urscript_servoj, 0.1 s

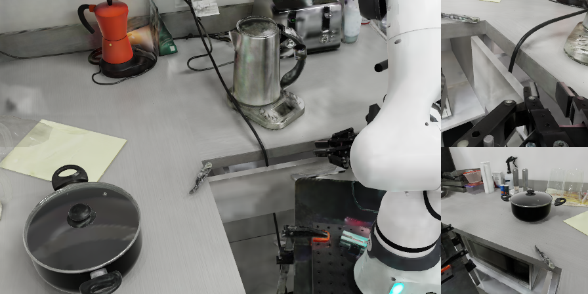R joints -82 48 -21 -132 96 92 -3, 121 -426 26, 93 -21 -30, -19 -98 11, 26. Camera 270 659 991, 8 -74 -67, -99 -11 0
servoj([-1.4256, 0.8313, -0.3605, -2.3061, 1.6796, 1.6081, -0.0523])
rq_move(178)

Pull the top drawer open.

servoj([-1.2828, 0.4866, -0.3126, -2.5963, 1.9435, 1.8345, -0.1061])
rq_move(179)
